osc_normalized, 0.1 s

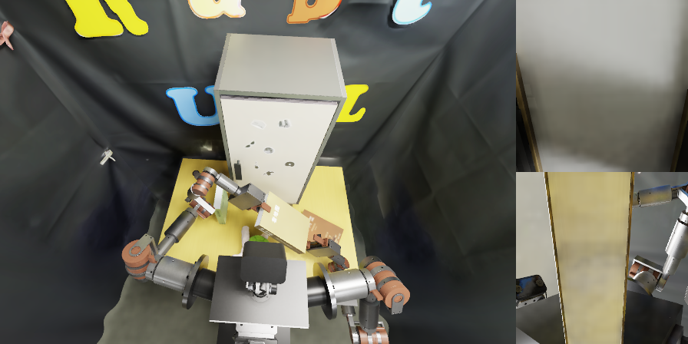R 193 -228 333, 24 77 59, 2 60 -80, 72. L 260 -5 500, -25 -77 -59, -4 -60 80, 38. Camera -87 17 1396, 51 2 -86, 6 -100 2

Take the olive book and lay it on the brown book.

[0.006, 0.022, 0.013, 0.000, -0.005, 0.000, -0.85, 0.000, 0.000, 0.000, 0.000, 0.000, 0.000, 0.06]
